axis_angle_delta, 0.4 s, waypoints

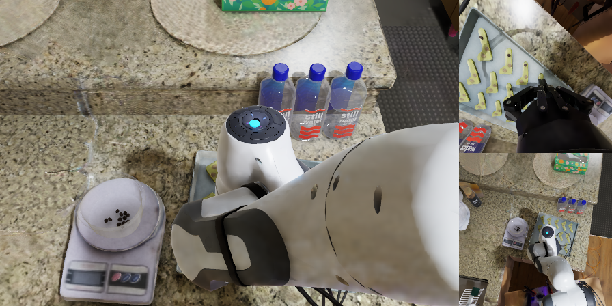R 422 8 30, 1 0 -100, -16 99 0, 5. Camera 90 180 812, 55 -24 -80, -37 -93 2

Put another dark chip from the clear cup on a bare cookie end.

position: -0.2 0.1 -0.6; rotation: 0.34 0.94 -0.07 0.4; gripper: 0.0
